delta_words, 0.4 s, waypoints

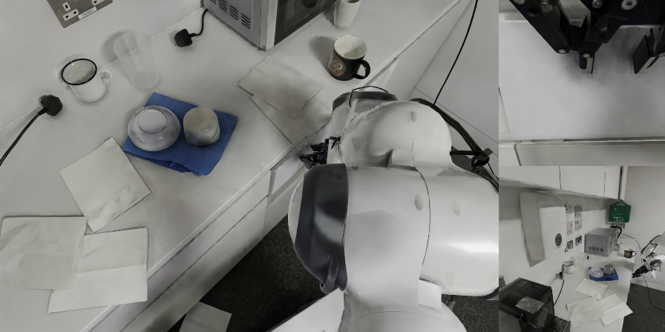R 173 839 481, -44 76 48, 72 -1 69, 46. Camera 741, 0 89 46, 100 0 0

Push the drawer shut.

R left 17 up 1 away 15 tipaway 1 ccw 1 tipleft 1 open 1
